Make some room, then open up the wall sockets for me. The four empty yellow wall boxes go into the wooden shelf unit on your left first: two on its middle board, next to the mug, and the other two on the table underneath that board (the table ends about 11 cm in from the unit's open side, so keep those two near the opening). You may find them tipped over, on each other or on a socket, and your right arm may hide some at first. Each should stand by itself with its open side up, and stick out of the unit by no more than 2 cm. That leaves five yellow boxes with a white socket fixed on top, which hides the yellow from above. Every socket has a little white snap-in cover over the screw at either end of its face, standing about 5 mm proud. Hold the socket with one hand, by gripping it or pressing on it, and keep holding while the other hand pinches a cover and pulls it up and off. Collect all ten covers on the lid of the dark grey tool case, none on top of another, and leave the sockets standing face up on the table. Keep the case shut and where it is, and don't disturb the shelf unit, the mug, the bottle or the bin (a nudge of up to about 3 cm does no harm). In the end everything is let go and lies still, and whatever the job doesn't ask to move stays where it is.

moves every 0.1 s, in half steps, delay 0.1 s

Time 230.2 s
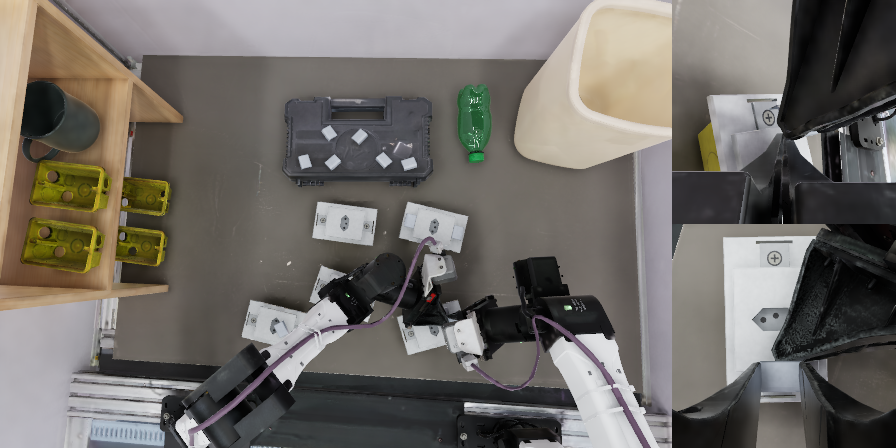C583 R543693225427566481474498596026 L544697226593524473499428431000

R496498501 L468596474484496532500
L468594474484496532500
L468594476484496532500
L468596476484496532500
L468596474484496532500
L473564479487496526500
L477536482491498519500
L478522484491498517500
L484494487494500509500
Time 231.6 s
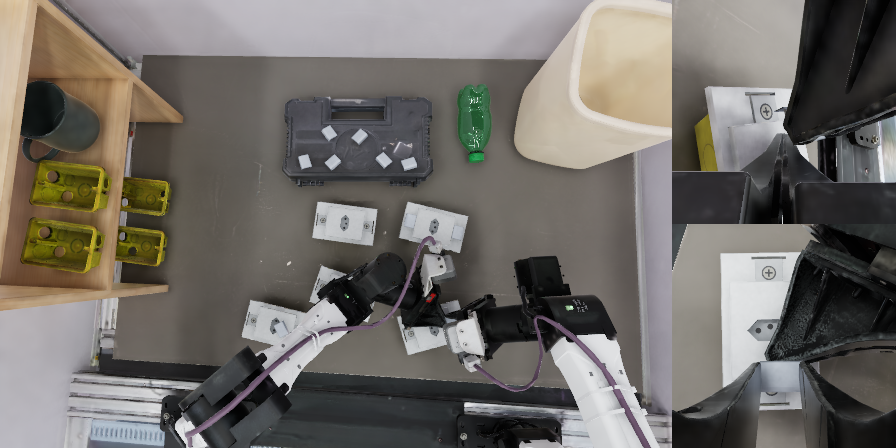C583 R541692225425563482474497596026 L543697226592527473502426433000

R506504499 L473402517530512493500
R506486523500512498490 L457412535541516489500
R504468545500522498490 L443426547545520486500
R504458558500528500490 L442446542541520485500
R493468574500534502490 L438462530537522488500
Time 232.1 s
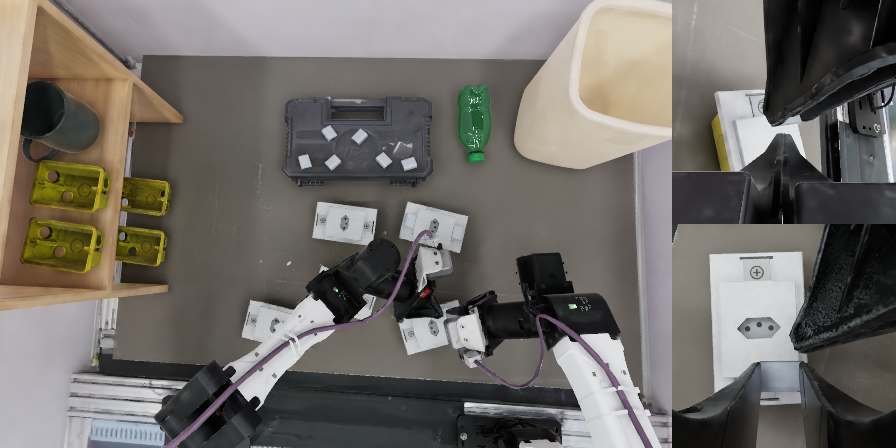C583 R541689228424564485477496597026 L538688232592529475499437422000

R481482582497538504490 L440468518535524488500
R473492595497540504490 L440462516537526486500
R475496581499532504490 L454454508531522485500
R468492588503532505490 L454446510532522481500
R467492592505534505490 L452444508532524481500
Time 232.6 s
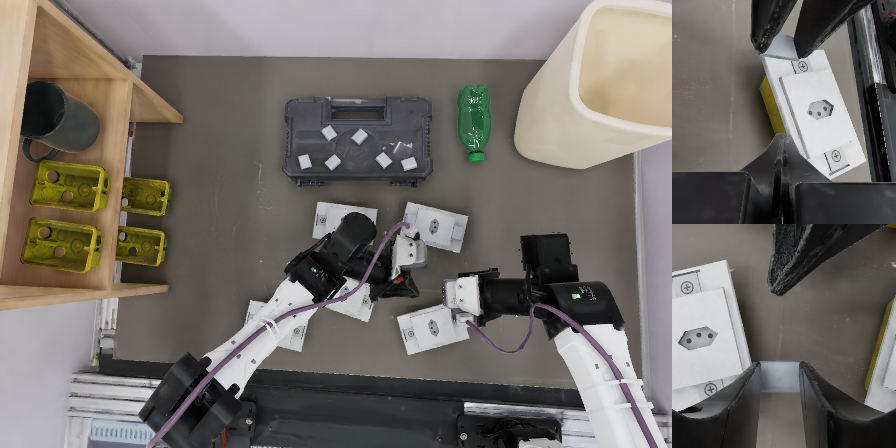C583 R539687241423563499498499600026 L527689240591532474491452412000

R463490607505536507490 L445444513532524479500
R469490592507530505490 L454446508528520481500
R470488598508532503490 L453444504528520479500
R472488601508536501490 L451442499528522479500
R468488614510540502490 L445438500530522477500
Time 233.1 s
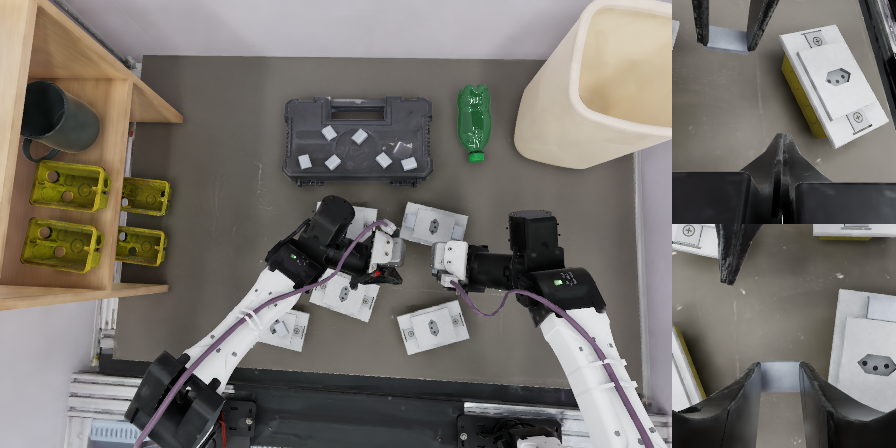C583 R533687253421561509512501599026 L520687245591530473484466407000

R477490597510534500490 L453440500524518478500
R478490602510536500490 L469446490518516481500
R477484608512538500490 L487450479509514485500
R472482621512542500490 L496454475504514487500
R478484602514534500490 L498454477502512488500
